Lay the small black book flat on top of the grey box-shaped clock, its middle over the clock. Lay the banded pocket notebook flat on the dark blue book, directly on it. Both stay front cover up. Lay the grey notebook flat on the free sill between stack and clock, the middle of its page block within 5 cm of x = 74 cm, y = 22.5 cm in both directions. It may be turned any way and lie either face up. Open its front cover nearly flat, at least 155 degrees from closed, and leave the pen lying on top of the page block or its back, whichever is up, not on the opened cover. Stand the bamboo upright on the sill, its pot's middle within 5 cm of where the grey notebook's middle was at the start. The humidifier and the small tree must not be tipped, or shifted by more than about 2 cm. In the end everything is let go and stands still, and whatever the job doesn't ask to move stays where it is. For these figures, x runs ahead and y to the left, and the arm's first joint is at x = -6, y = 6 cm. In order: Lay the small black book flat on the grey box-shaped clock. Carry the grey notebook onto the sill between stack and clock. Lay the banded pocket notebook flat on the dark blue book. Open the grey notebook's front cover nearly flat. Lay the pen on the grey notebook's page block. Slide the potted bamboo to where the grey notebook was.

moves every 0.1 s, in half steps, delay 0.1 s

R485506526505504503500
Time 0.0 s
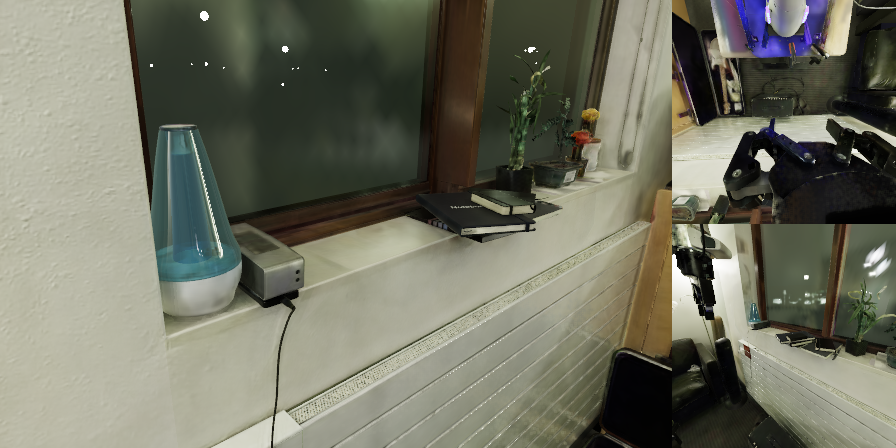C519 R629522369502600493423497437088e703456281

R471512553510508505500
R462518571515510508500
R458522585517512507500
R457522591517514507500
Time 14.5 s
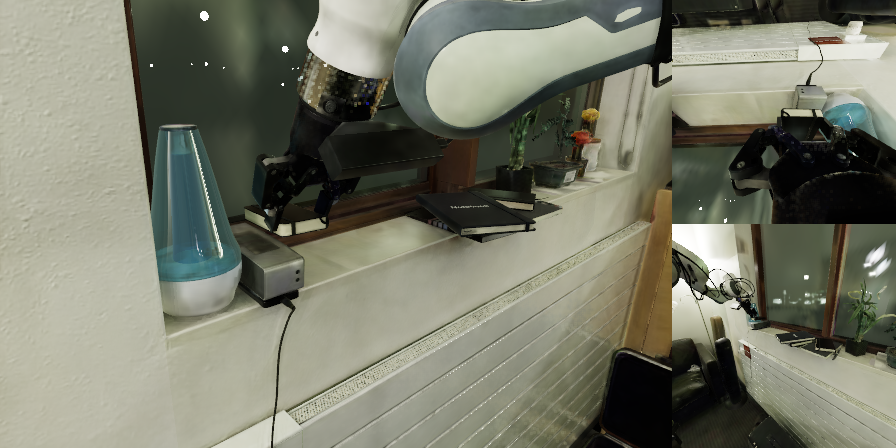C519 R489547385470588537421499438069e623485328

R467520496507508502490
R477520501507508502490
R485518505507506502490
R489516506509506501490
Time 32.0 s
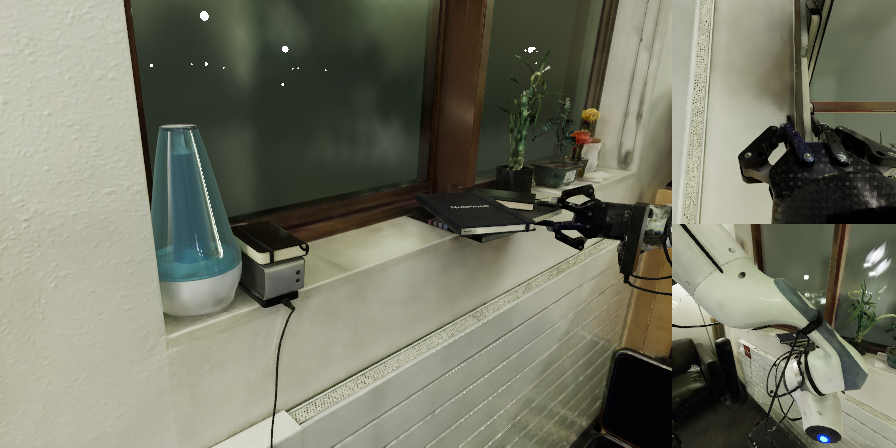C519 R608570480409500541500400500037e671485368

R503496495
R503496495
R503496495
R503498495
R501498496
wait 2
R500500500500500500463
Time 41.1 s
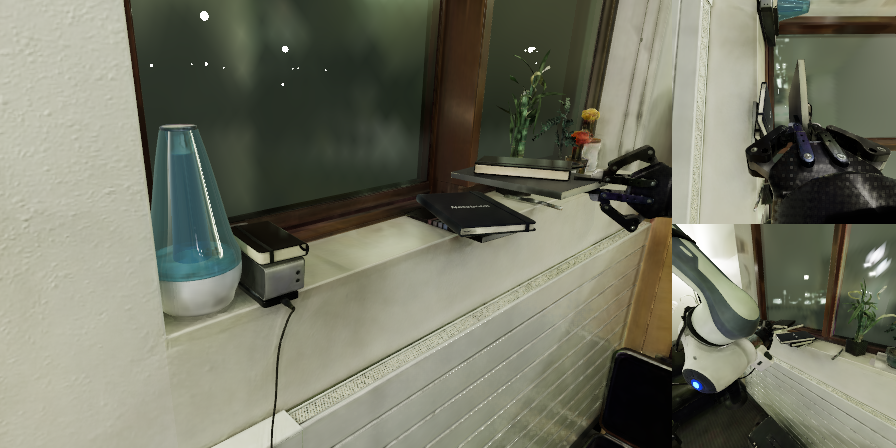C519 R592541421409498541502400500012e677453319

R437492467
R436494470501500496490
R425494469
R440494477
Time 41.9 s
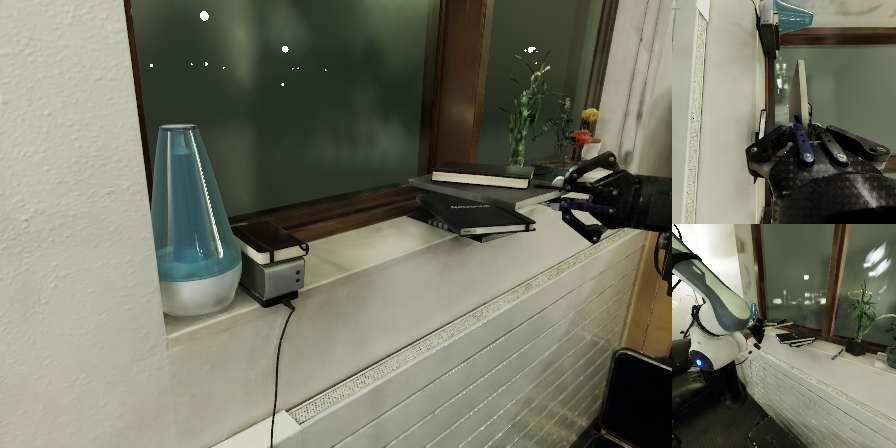C519 R574541411409499541502400500012e673453317

R421512496
R416516499
R404518501
R418516501
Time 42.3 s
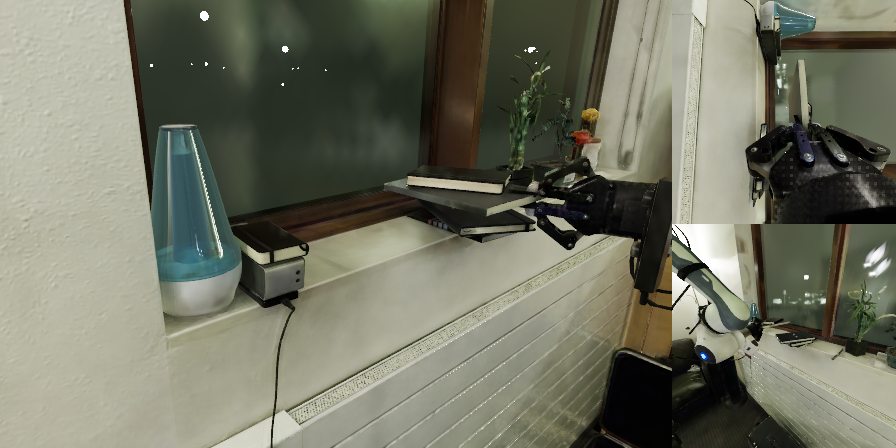C519 R564543408409499541502400500012e669454319

R414518500
R410520501
R400522502
R415518502
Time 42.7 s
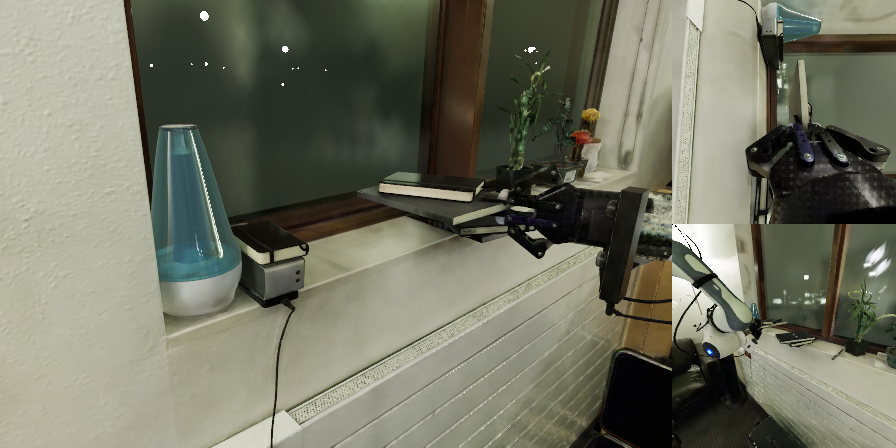C519 R553545406409499541502400500012e664456324

R413528504
R414538508
R419540509
R425558515
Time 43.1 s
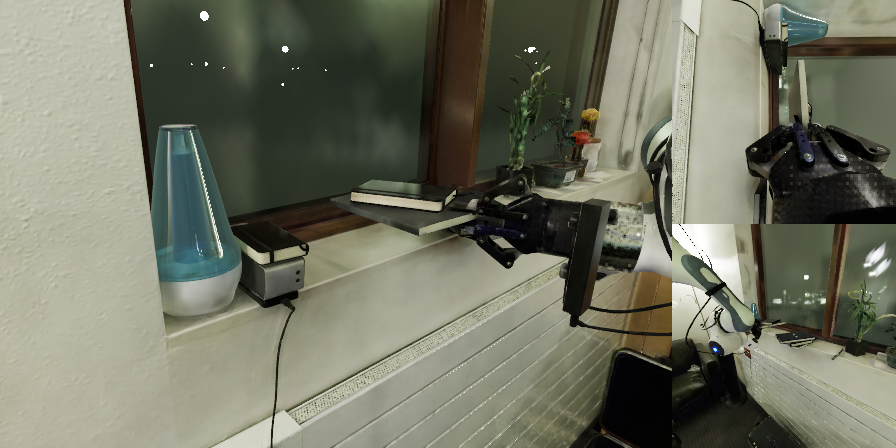C519 R542549405409499541502400500012e659459329

R433566519
R444564522
R455560523
R462550520
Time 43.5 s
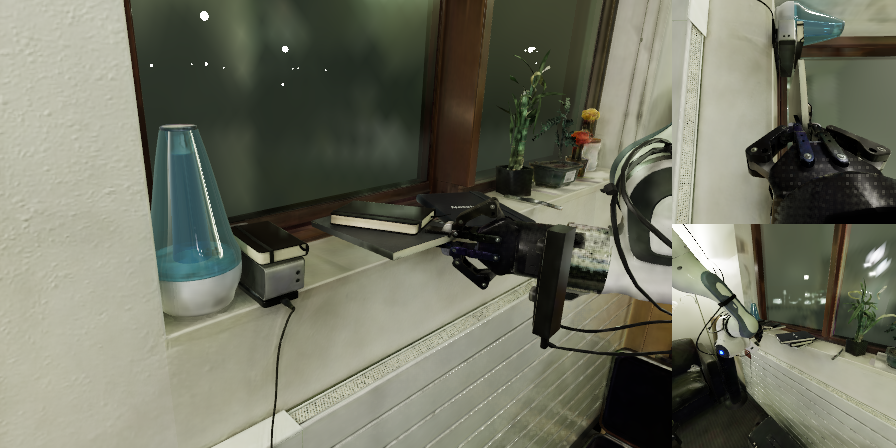C519 R535558406409500541500400501012e653464335

R468540518
R471532515e484532541
R475524514e491528537
R478518511
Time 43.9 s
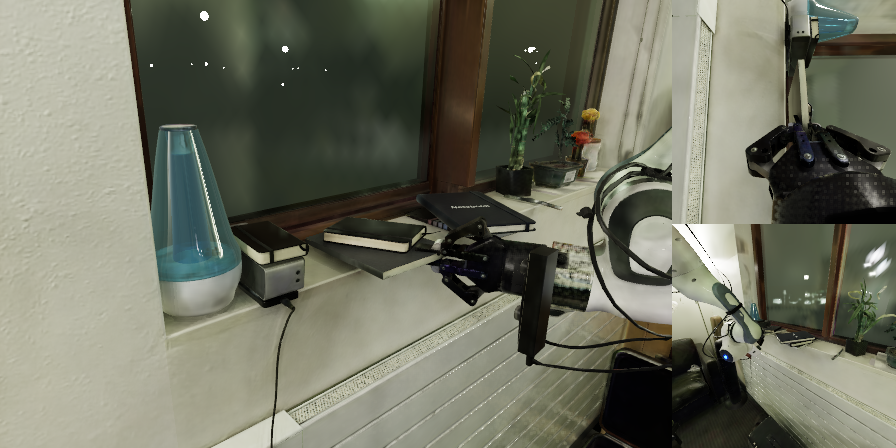C519 R532566408409501542499400501012e649469341

R483516512
R484514509
R485516505
R485516505
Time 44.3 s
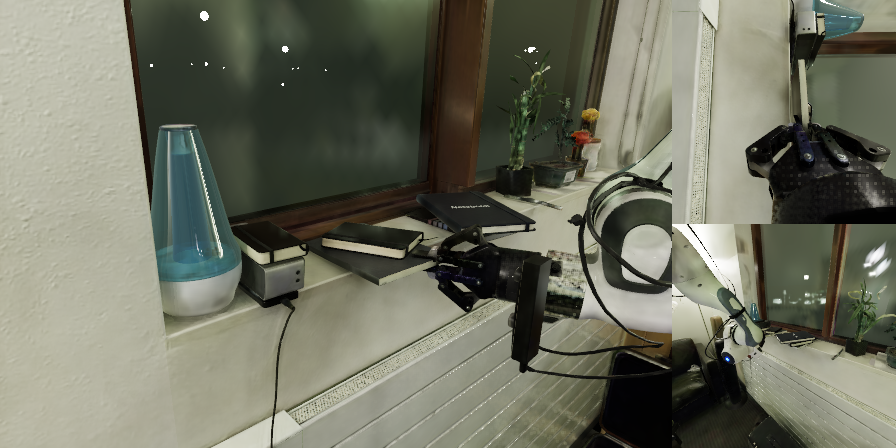C519 R532568409409500542500400501012e648471343

R486514502
R488512502e502514520
R488510502e504512520
R490510501
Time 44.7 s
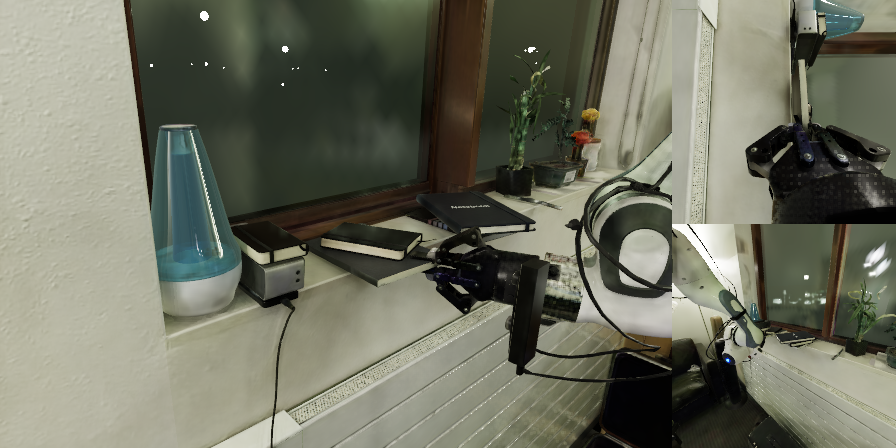C519 R531568409409499542501400500012e648472344

R490510501
R490508501501494497490
R492508501501494497490
R493506498
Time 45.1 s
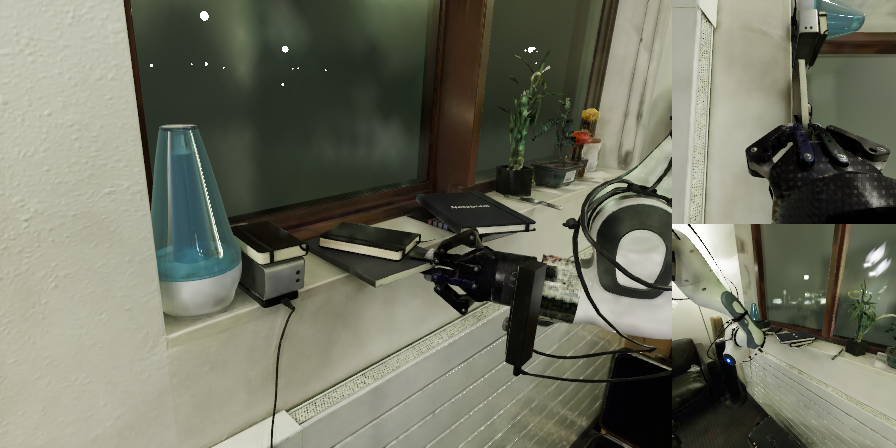C519 R530569409409499542501400500012e648473346

R497506497
R498504494
R500502494
R500502494
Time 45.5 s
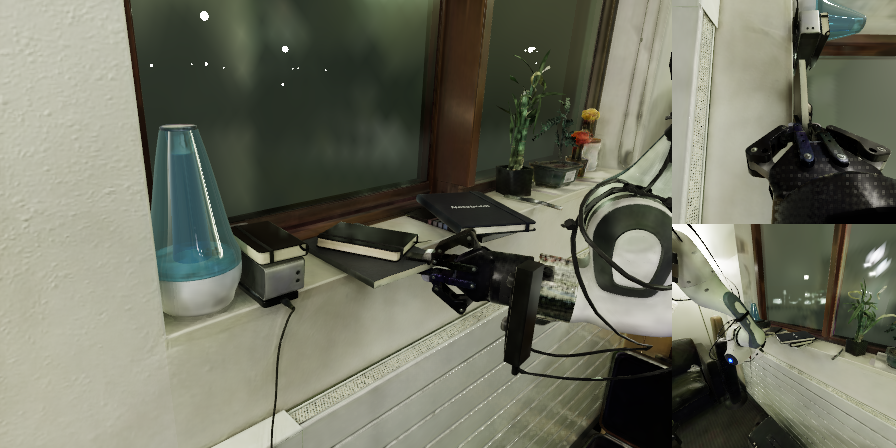C519 R530569410409499541501400499012e648474347

R501502496
R501502496
R501502496
R501502496
R501502497497500499520
R501502497497500499520
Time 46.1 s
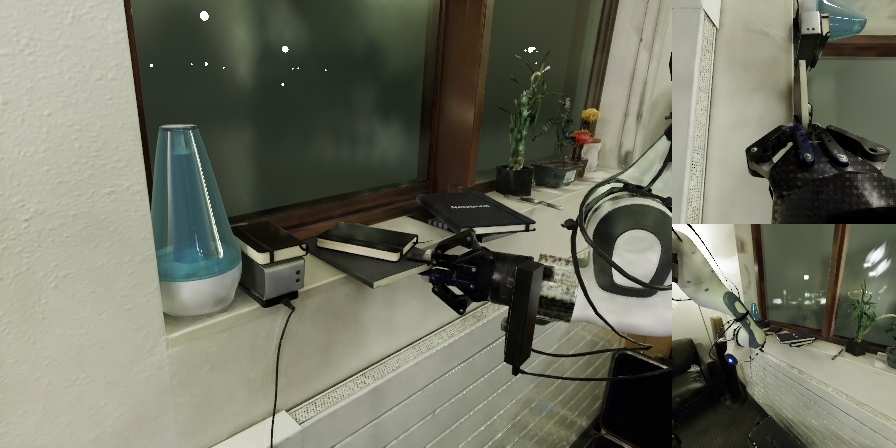C519 R530569409409500540500400499012e648474347

R501502497497500499520
R504500499498500501517
R505498503500502500508
R506498505
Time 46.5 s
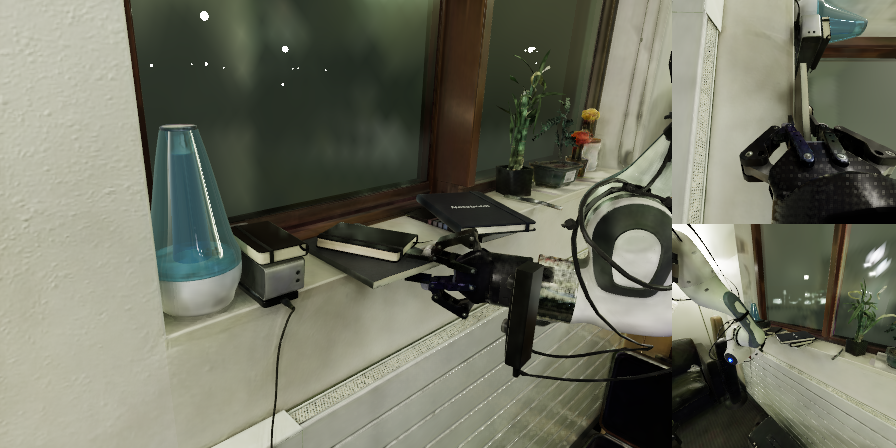C519 R529570409408500540499400500032e648474347

R506498505
R506498505
R506498505
R505498503
R503498501
hold
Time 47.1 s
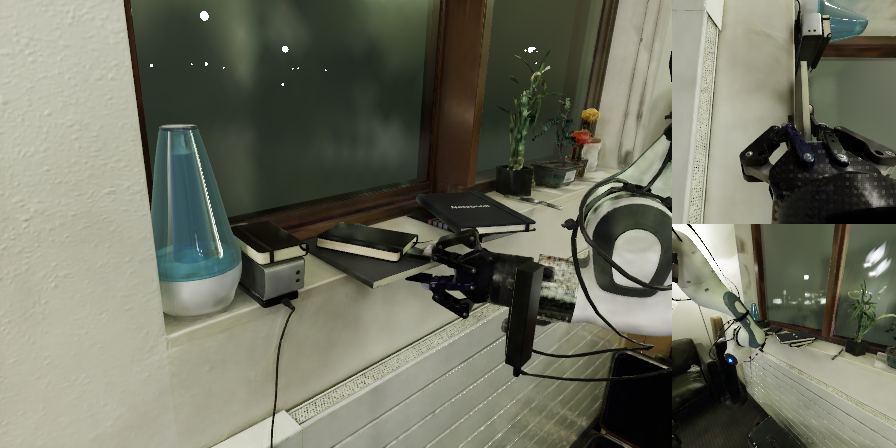C519 R530570409408500540499400500032e648474347

hold
hold
hold
hold
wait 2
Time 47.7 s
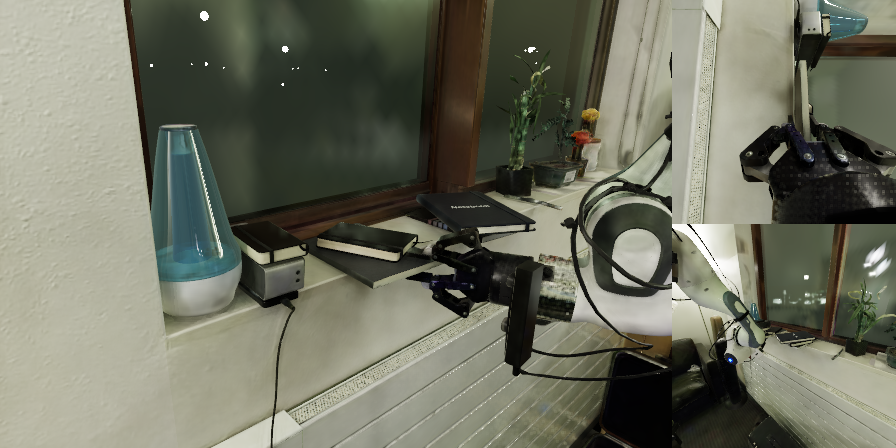C519 R530569409409500541500400500032e648473347

hold
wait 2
R528498489
R555498476
R562498472
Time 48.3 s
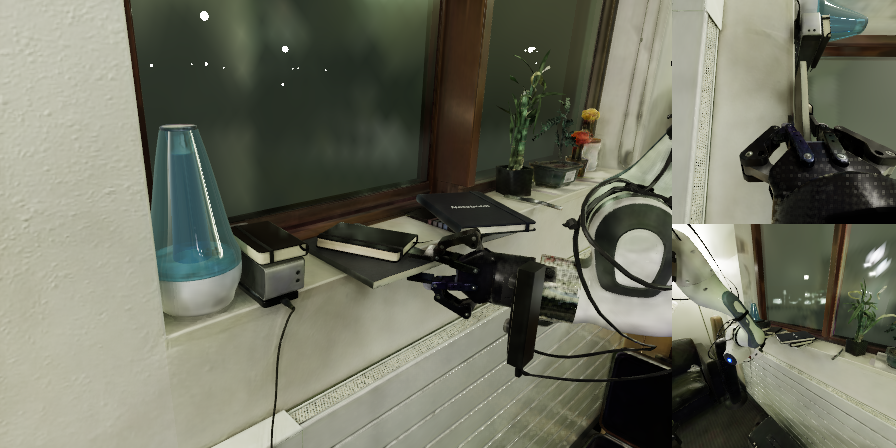C519 R532570408409501541499400500032e649472345

R578494467
R585490463502498499500
R566488471
R545478475508490491508
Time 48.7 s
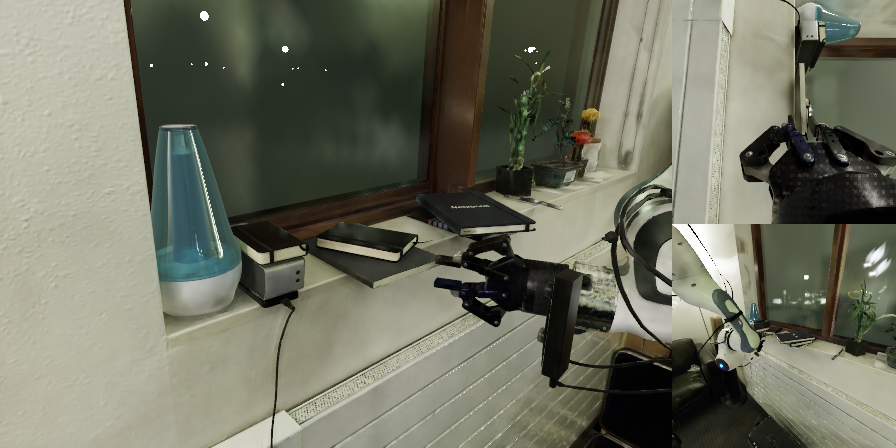C519 R543571404409502542498400500032e653468342

R525470480514482483508
R506464486521474472506
R495462491526472464500
R489460497530470461500
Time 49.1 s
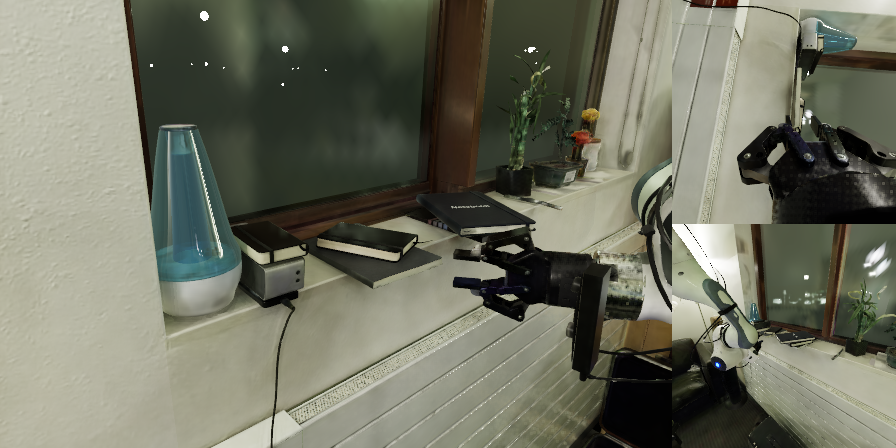C519 R546568402407507536490401493040e656464337

R481460500531470459500
R478462503531470459500
R474466504531470459500
R474468504529470459500
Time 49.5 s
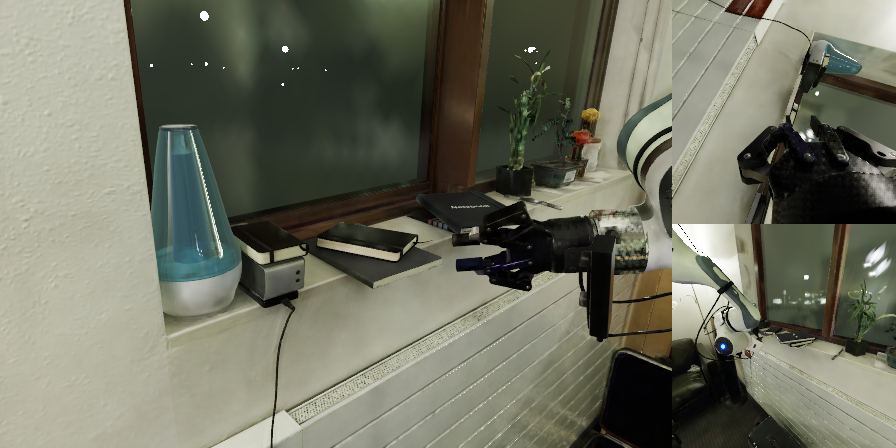C519 R545561401405521525473407476040e659460331

R473470508529472459500
R474472510531472459500
R473472513531472459500
R469472514531472459500
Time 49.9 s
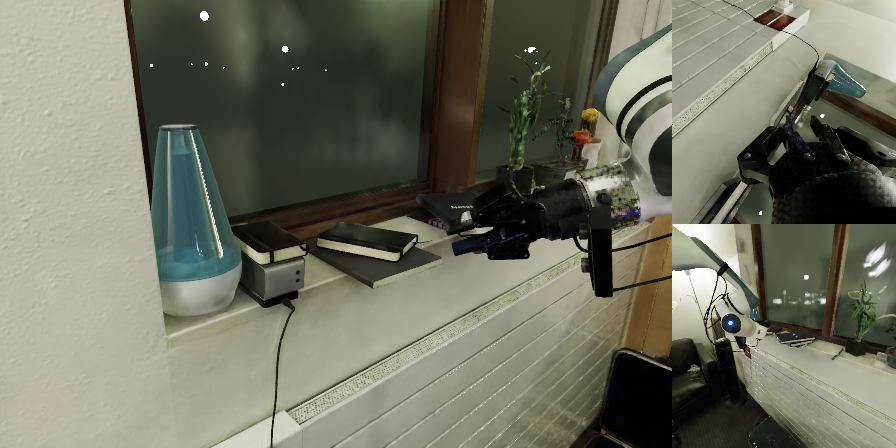C519 R542556401409537516460419458040e660458327

R466474517531474459500
R459476521531474459500
R455478525532476461500
R449480531532476461500
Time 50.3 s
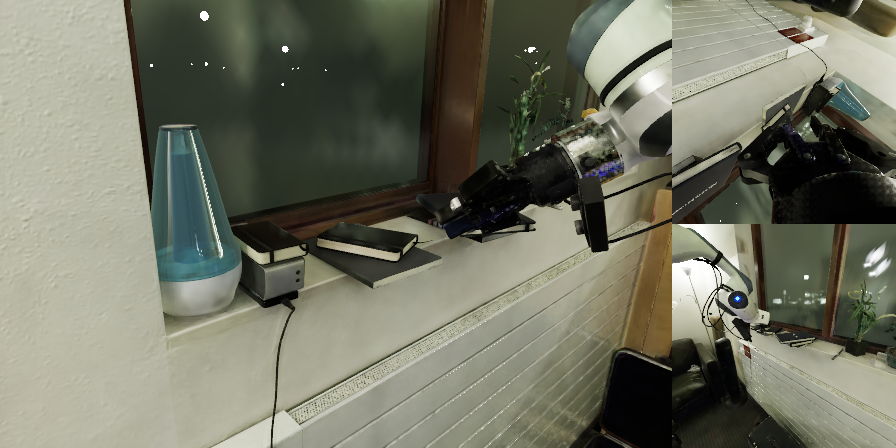C519 R539551402416554510451436441040e659458325

R442486537530476463500
R426496551531476465500
R413506563533478464500
R404520574530482469500
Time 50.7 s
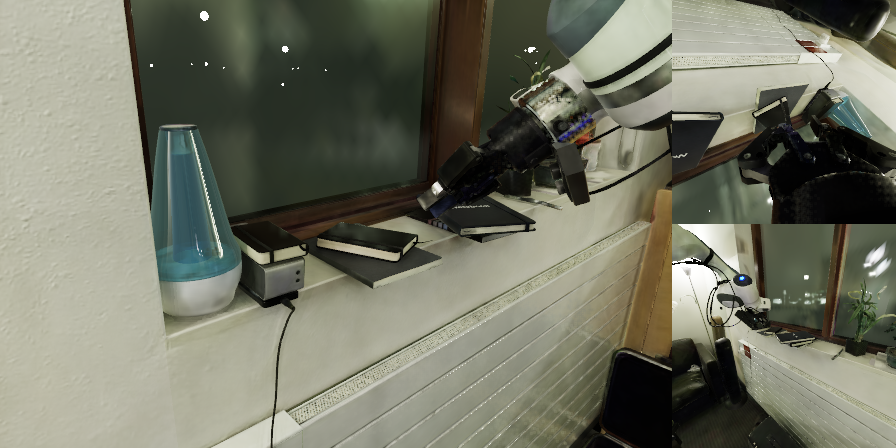C519 R534546404427568509450456426040e656459326

R395528579528484475500
R391534581525484480500
R413534569518488484500
R415534569516488484500
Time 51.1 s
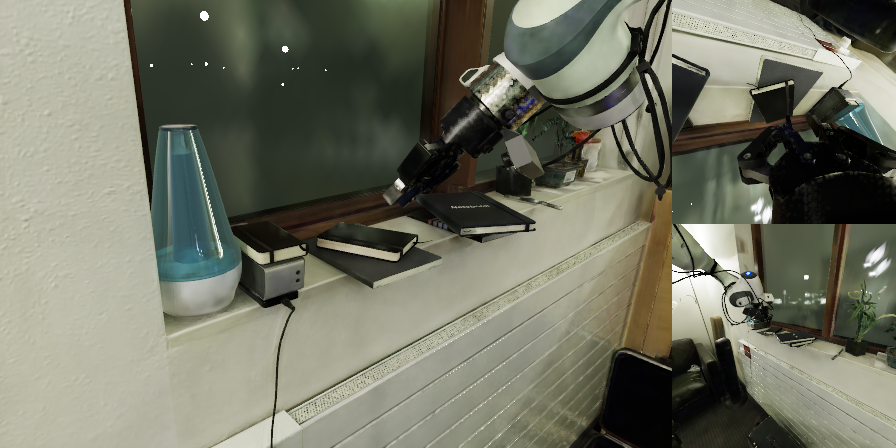C519 R522546411435575514451473417040e648465331

R413532569517486482500
R409528571519484481500
R419528563518488484500
R424532560516488484500
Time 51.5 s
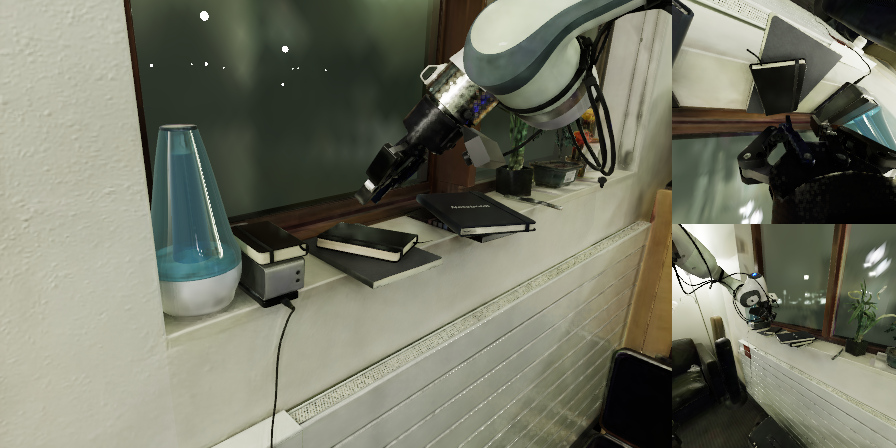C519 R512547418439578517454483413040e639472335

R433534555514490485500
R439532553514490485500
R446532548513492488500
R453532544511494488500
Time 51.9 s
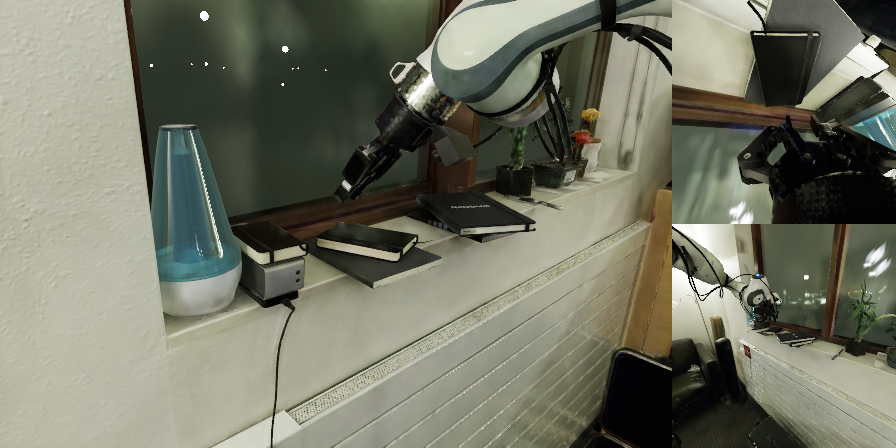C519 R504547423443580519458491410040e632481338

R462532539509494489500
R467532536509496489500
R471530534509496489500
R473530534509496489500e472564532
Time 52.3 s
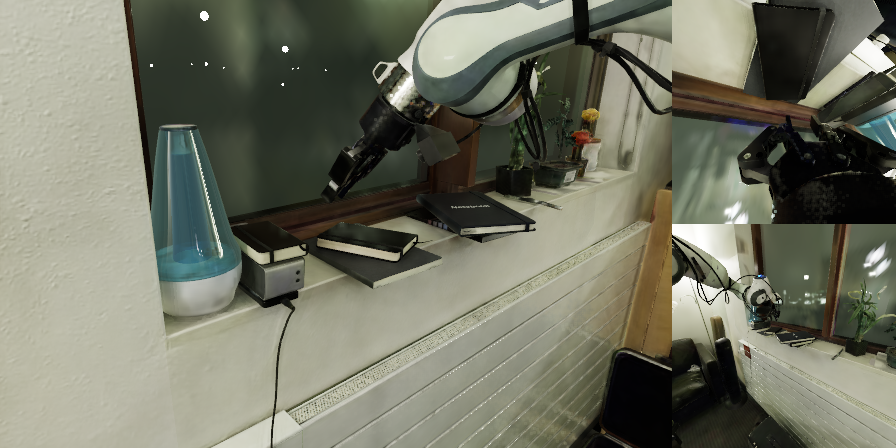C519 R500548426444581520459494409040e628486340

R475530533508496491500e474564531
R478532530506496492500
R486532528505498494500
R491532526503498495500
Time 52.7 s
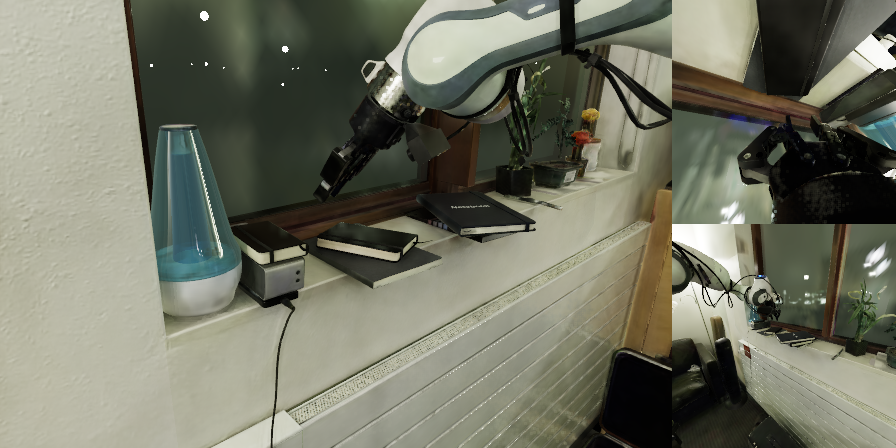C519 R497548427446581522460498408040e626490341

R496530522503498495500
R498530521503498495500
R500530519503498495500
R497524518
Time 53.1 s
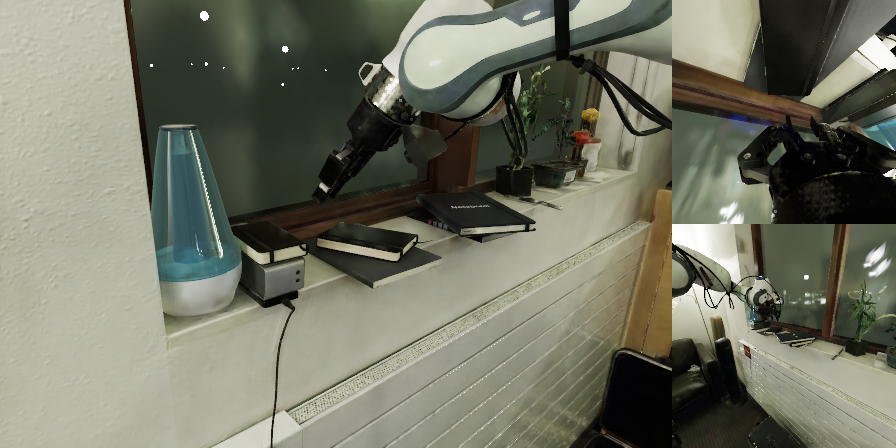C519 R497549428447582522460499408040e625492342

R496514514
R494502506
R496494499
R497492497
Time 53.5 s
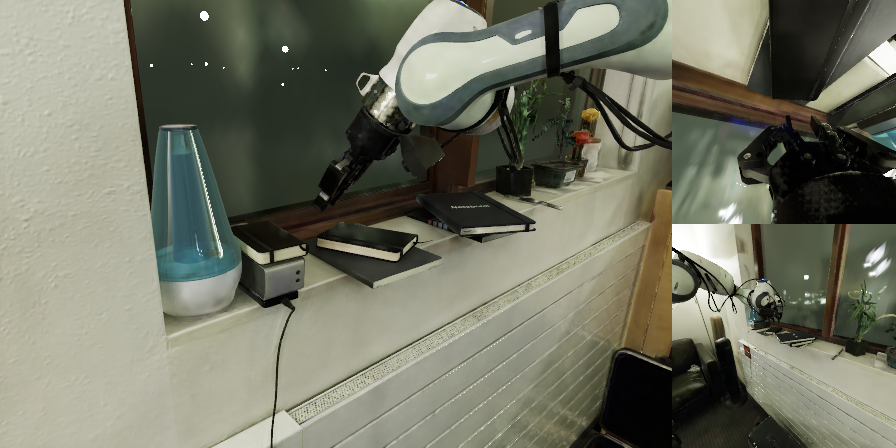C519 R496552431447582522461500408040e624495344

R501494496
hold
R503502497
R503502497
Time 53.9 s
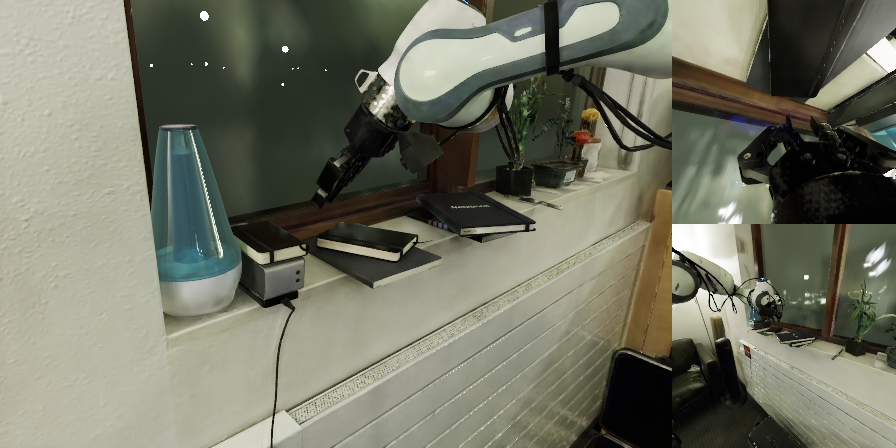C519 R496552430447582522461500408040e624495344

R503502497
R503502497
R503502497
R503502497
R503502497
R503502497
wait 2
R502496499
R502496499
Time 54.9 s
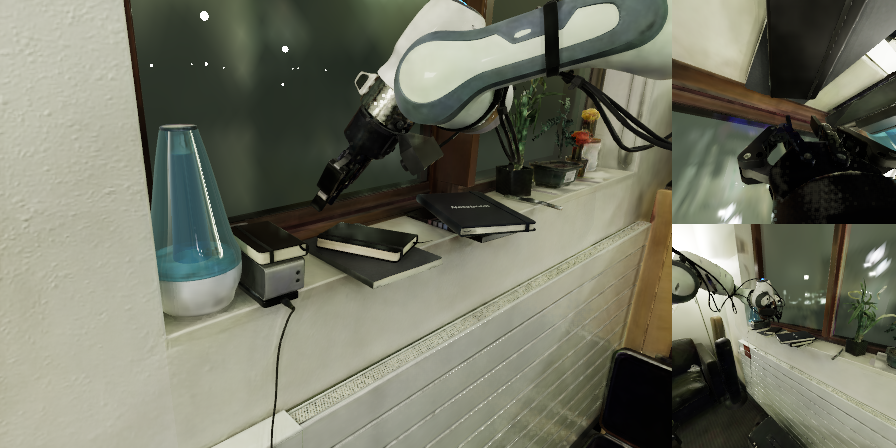C519 R496552430447582522461500408040e624495344

R503496501
R503496501
hold
hold
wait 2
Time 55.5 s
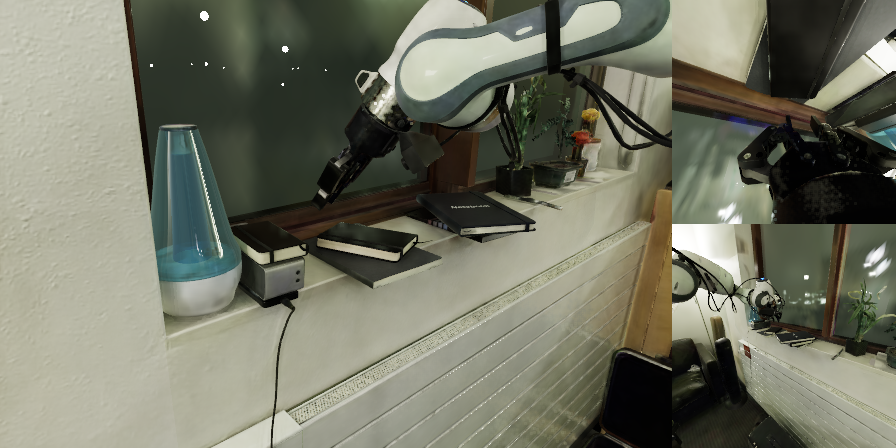C519 R496551430447582522461500408040e624495344

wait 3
R489524506500506500500
R478548511501510502500
R469568516503514501500
R461580523503516503500
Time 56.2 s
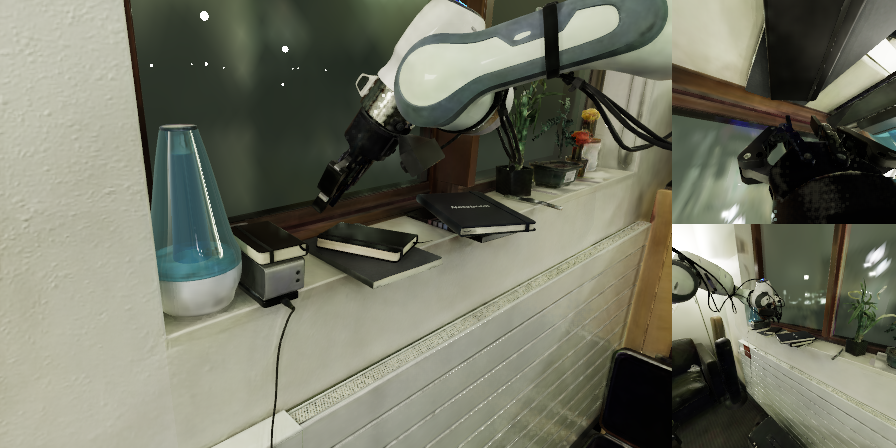C519 R496554430448583523458499409040e624495343

R463570522506512505500
R467550521506506505500
R474532519504502505500
R482520516
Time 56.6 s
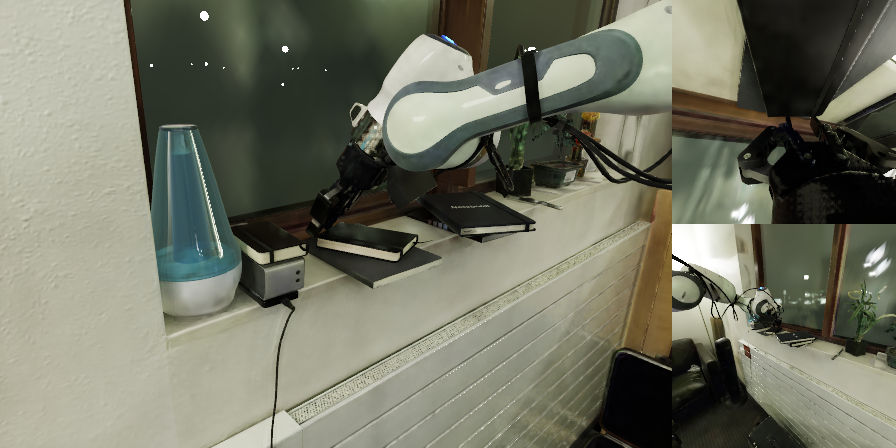C519 R494565431450582526453499412040e620501343

R491510511
R498508507
R516508497
R531508486
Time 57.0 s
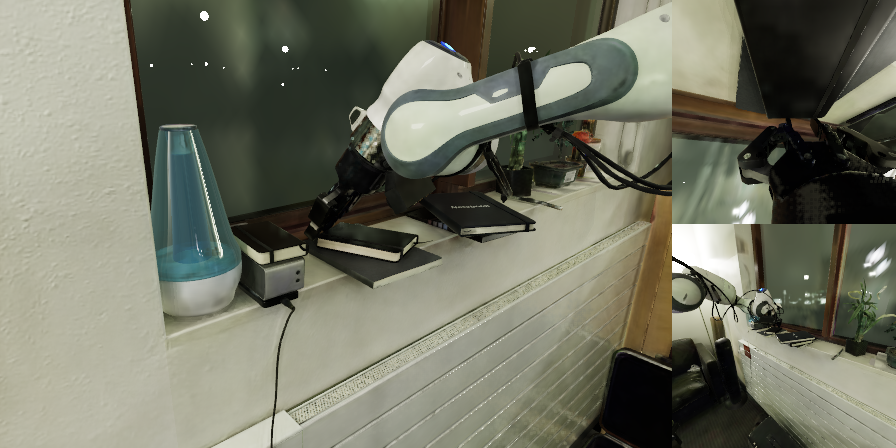C519 R494565432449582527453500412040e620501343

R543506476
R549504468
R547504464
R536506468497496497500
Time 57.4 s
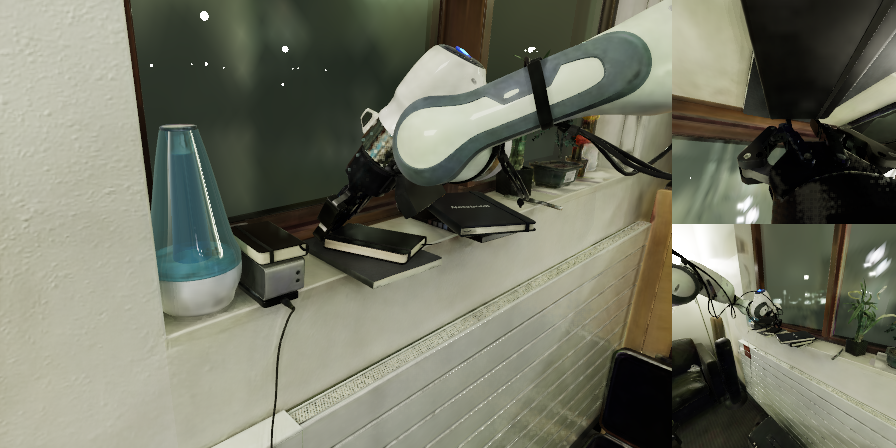C519 R498565431448580530451500413040e622496342

R530506469497494497500
R523508474497494499500
R522508476
R520508477
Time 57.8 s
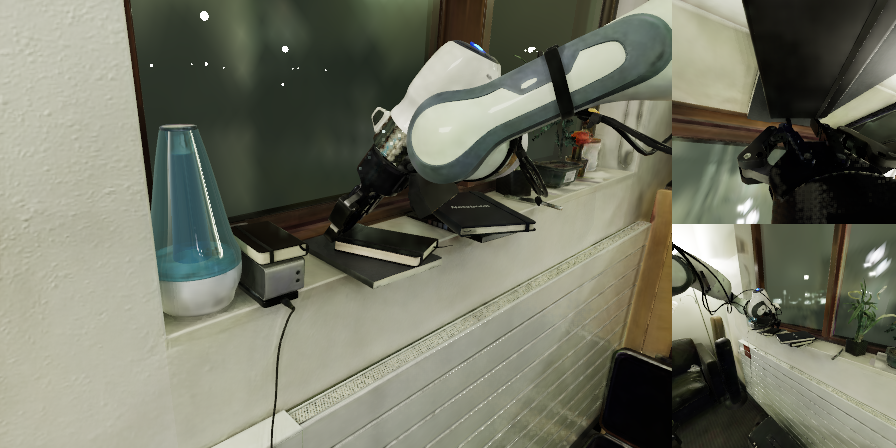C519 R502565429449581529451501413040e625490340

R520508477
R518508478
R513508481
R508508485
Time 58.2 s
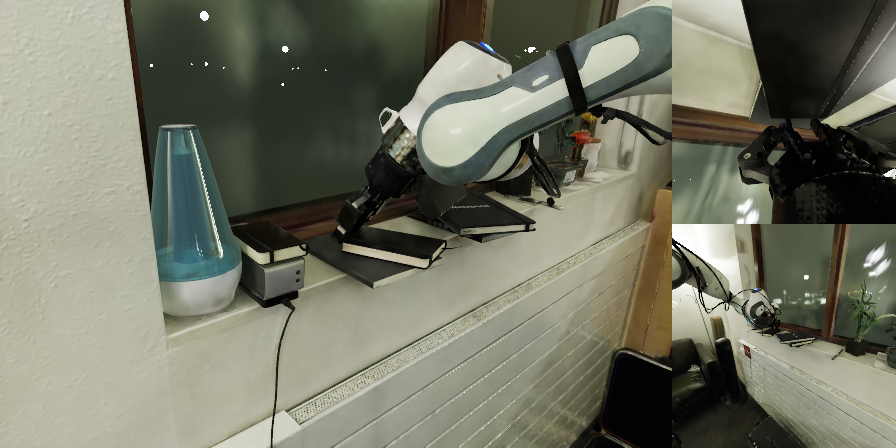C519 R505565427450581529451501413040e627487339

R502506487
R499506490
R498506492
R499504496
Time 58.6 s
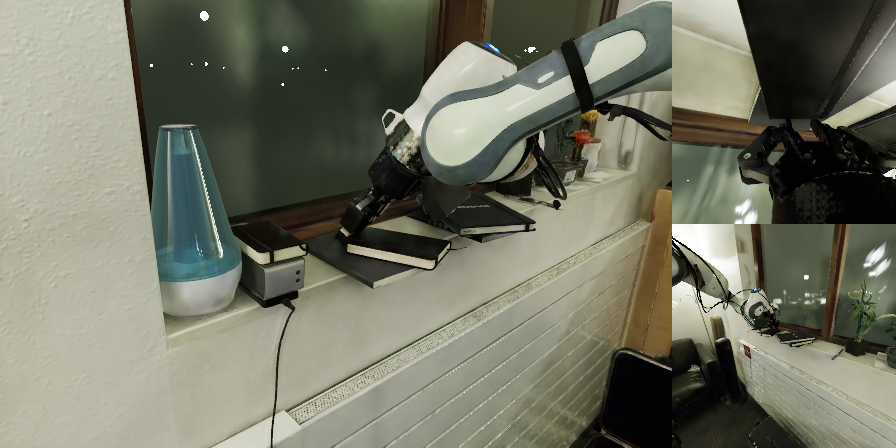C519 R506566425449581528452500412040e627486338

hold
hold
hold
hold
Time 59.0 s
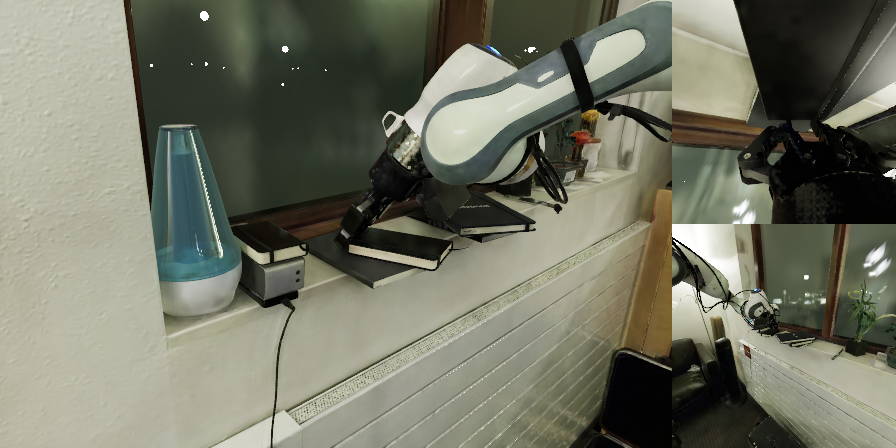C519 R506566425449581527453500412040e628486339

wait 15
R495466504
R491434505499502503500
R510422491490504509504
R530424476480506517500
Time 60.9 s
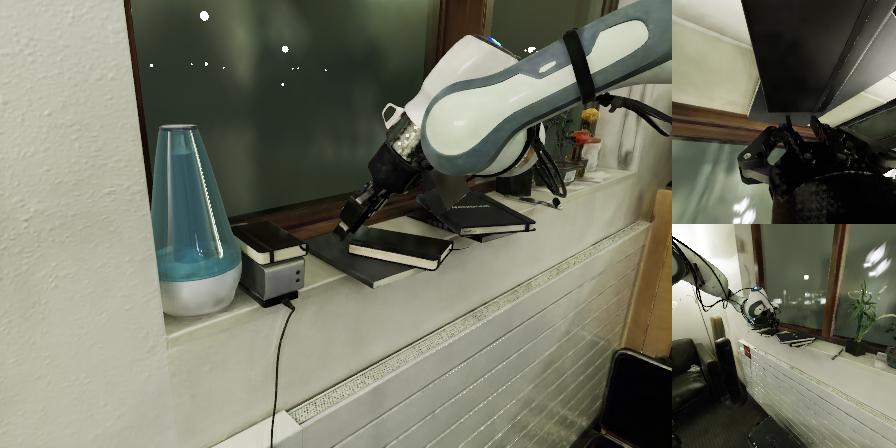C519 R505561426447580527453499412040e629484339

R556444459469508522500
R577462446466508525500
R571480452474506519500
R578482448475508520500
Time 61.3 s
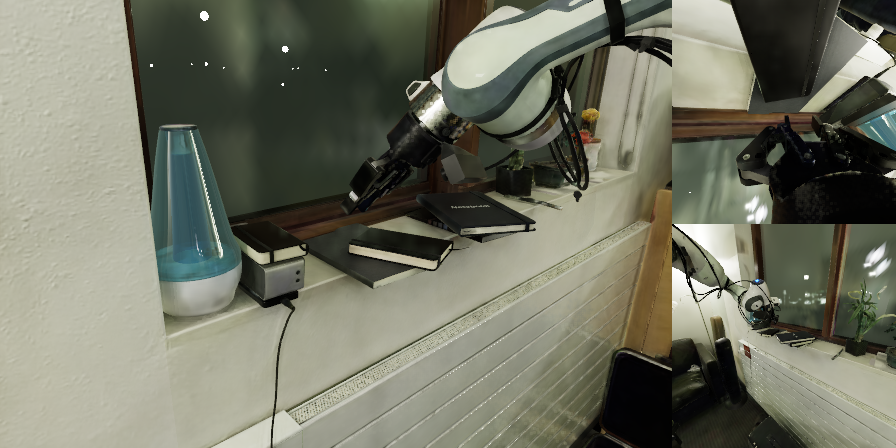C519 R511551421437576517451478416044e638476338

R580480441472510525500
R565486452479508519500
R573488460479510519500
R576486463476514522500
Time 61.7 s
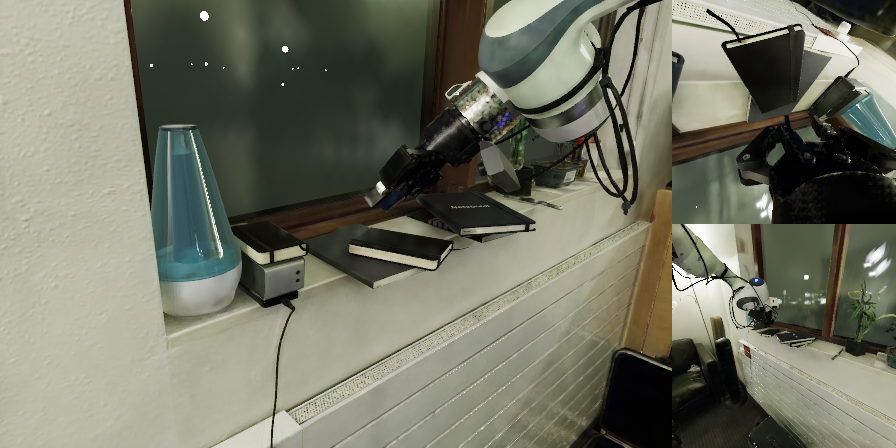C519 R519548415428569510451461422044e647468337

R580488466471520528500
R585490471472522530500
R585492475470524531500
R583494478470524531500
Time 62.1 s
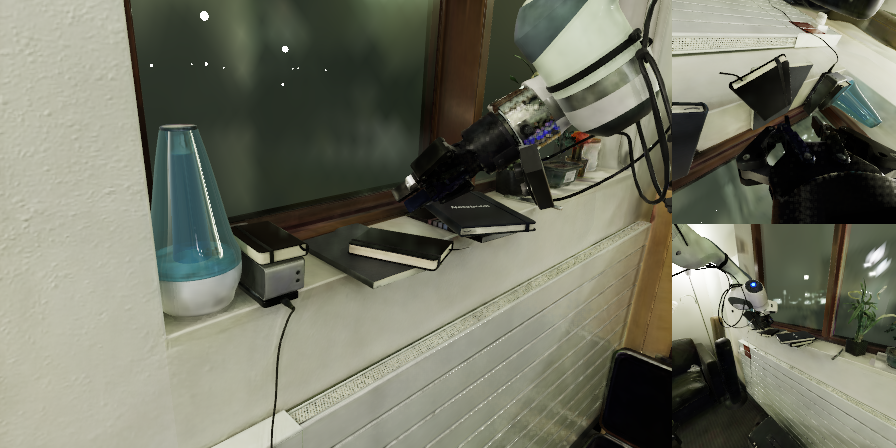C519 R529546411419557509452441435044e655463334

R578494482470524531500
R575494487470524531500
R572494490468526531500
R571496492468528531500
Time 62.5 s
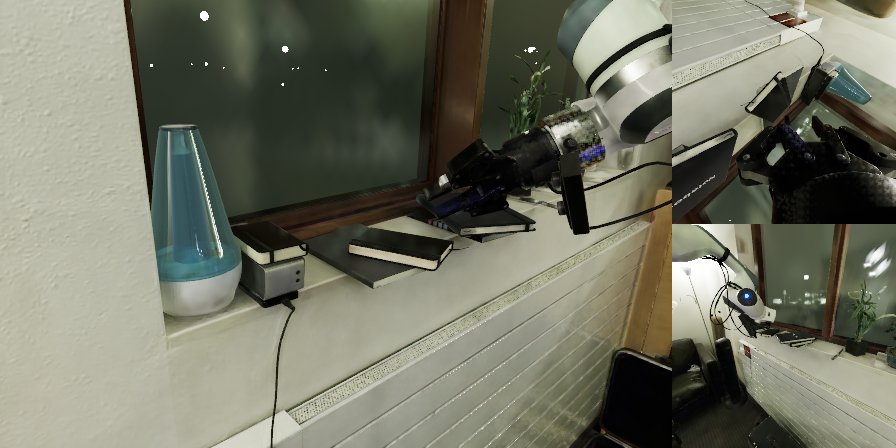C519 R540547409411545512455424453044e661459330

R570496495468528531500
R568496497470528531500
R565500500470528532500
R563502501471530534500
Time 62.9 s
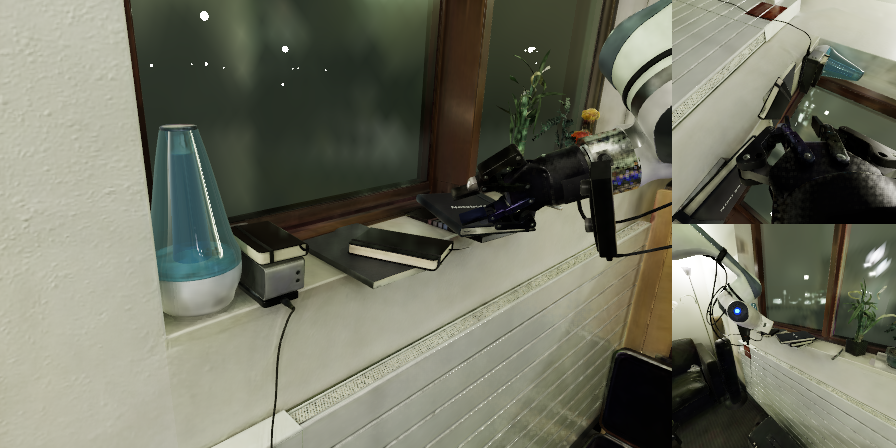C519 R548548409408533519463411473044e665457327

R554512504472530536500
R546520506474530538500
R528538510479528538500
R515550514482528537500
